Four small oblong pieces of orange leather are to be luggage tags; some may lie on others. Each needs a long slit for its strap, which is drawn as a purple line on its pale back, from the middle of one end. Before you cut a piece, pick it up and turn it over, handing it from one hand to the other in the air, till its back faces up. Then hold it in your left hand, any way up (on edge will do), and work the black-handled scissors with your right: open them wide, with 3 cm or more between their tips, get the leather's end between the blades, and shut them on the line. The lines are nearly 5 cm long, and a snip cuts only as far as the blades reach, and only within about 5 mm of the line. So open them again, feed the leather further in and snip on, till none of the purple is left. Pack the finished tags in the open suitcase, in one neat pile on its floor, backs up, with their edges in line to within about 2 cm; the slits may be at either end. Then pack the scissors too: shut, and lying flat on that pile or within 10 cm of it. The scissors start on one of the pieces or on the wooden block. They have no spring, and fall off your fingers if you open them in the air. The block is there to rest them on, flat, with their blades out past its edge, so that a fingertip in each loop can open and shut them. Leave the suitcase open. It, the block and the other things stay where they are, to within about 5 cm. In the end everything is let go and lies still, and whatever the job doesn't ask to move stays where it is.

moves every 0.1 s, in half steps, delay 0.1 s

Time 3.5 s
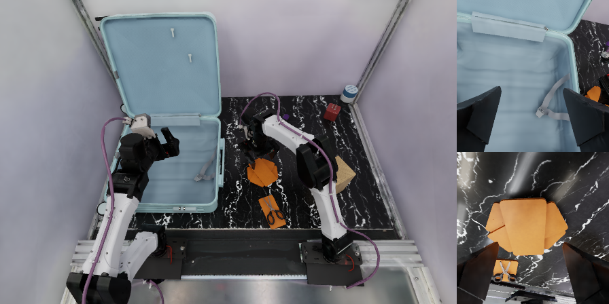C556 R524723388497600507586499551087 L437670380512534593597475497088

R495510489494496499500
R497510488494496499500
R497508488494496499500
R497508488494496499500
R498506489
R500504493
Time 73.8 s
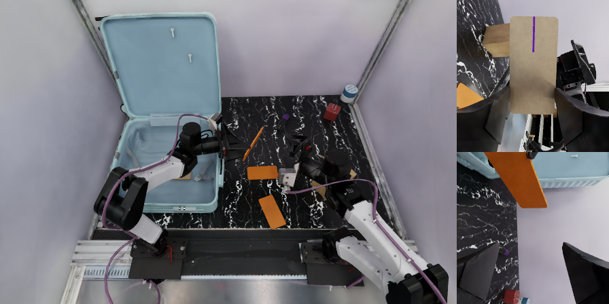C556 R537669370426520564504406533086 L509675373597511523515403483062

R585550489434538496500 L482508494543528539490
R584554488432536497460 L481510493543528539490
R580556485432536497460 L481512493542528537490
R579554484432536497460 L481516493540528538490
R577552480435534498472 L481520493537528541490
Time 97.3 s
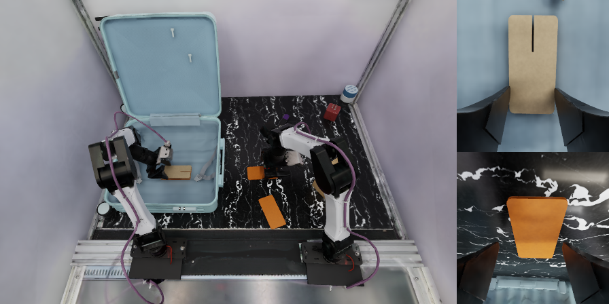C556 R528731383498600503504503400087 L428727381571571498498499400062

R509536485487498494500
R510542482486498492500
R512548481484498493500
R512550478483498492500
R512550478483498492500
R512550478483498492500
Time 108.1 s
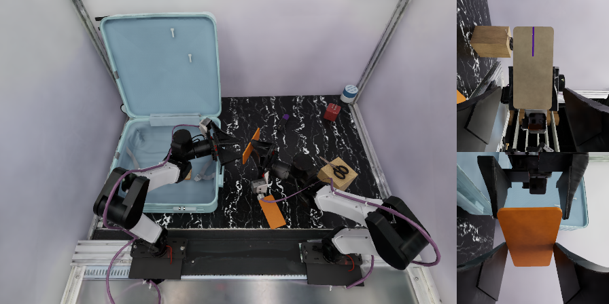C556 R509675372412502547498400502062 L502674375595501530500400502087

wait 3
L508500495
L518500491
L523500488
L516500492
L512500497
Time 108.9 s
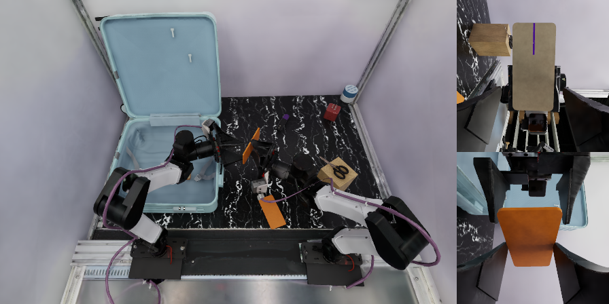C556 R509674372412502547498400502062 L504674373596501528500400502087

L511500498
L516500495
L518500491
L513500494
L507500500
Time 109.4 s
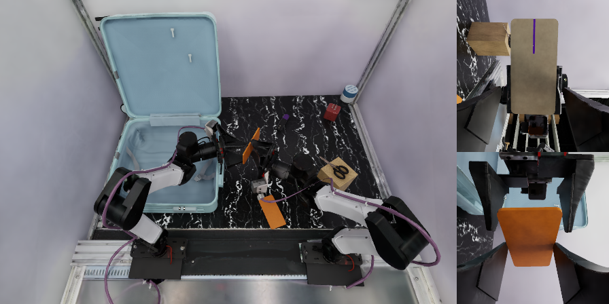C556 R509674372412502547498400502062 L507675371596501528501400502087

hold
hold
hold
L501500502500498500460
L502500499500498500460
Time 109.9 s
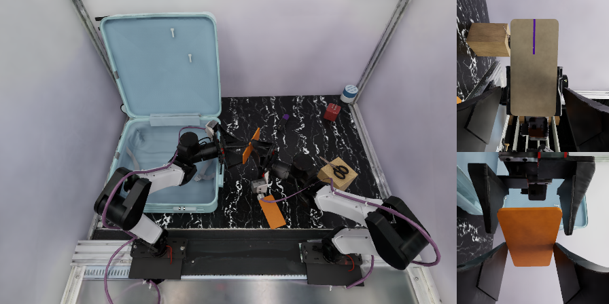C556 R509674372412502547498400502062 L508675372596501529501400502087

L502500499500500500460
L502502499500500500460
L502502499500500500460
L502502499500500500460
hold
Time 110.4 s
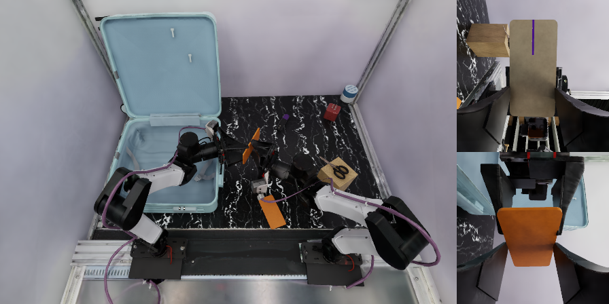C556 R509675372412502547498400502062 L508674372595501530501400502062

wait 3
R500500500500500500526
R500500500500500500526
R500500500500500500525
L496500500
L493500504
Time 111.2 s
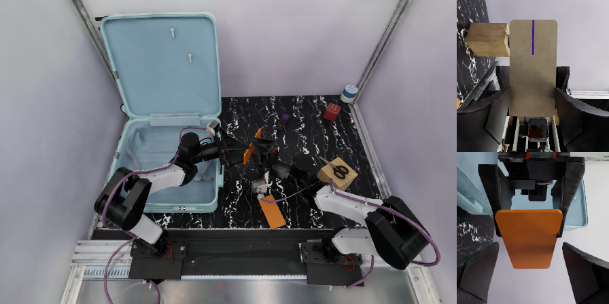C556 R510674373412502547498400502086 L509674371596501529501400502062

L495500503
L495500503
R528502488497502499500 L496500500
R555502475496504500500
R578502463493506500500
R562504471490504499500
R555516478474508500500
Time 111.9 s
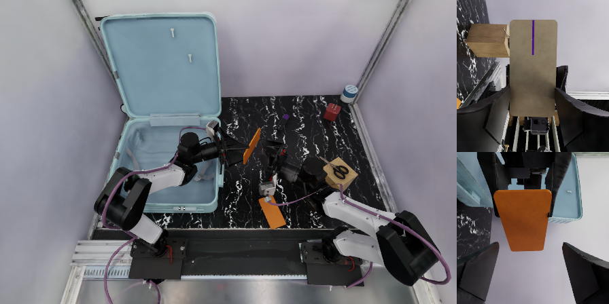C556 R518671369414499551501400498086 L508674372595501530501400502062

R554534488456514497500
R567546494444524497500 L499502498510506508490
R572540495440530497500 L498502501521512518490
R571536501438532499500 L497502502530516526490
R572530507436536500500 L498496504537520529490
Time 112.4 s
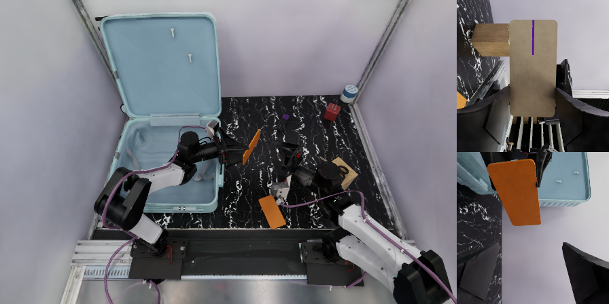C556 R529671366419506558503401514086 L508676372596504528505400498062

R577528506436538500500 L497498499541522531490
R578530501437538501500 L495502496540524534490
R580530495437538501500 L493504493540524534490
R580530493437538501500 L493506493540524534490
R578528489438538503500 L492508491538524535490
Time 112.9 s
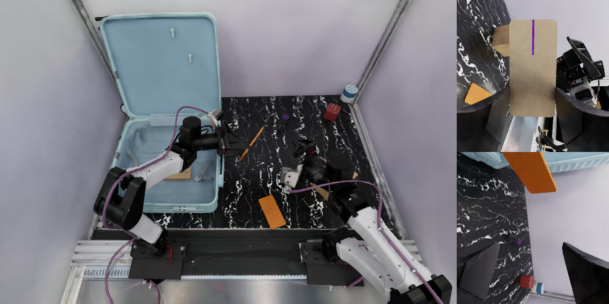C556 R542672367432524570511410542086 L508674374597515520520406473062

R577528488438536503500 L491510489537524536490
R574532487438536503460 L489512490537524536490
R573536485438536503460 L489518490535526537490
R570540480439534505460 L492524491533524538490
R571538477439534505473 L490528492533524538490
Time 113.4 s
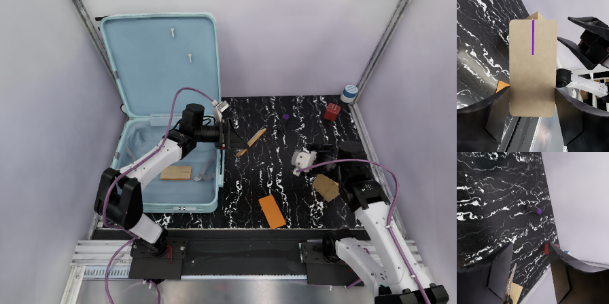C556 R556673368449544574525425561046 L506673376595529514532421447062

R570534476442534505478 L490526492534522540490
R565532476442532505489 L492522491534524540490
R561532474443532507500 L492520491536522539490
R562532471443532507500 L492520491536522539490
R562532471443532507500 L489522490534522540490
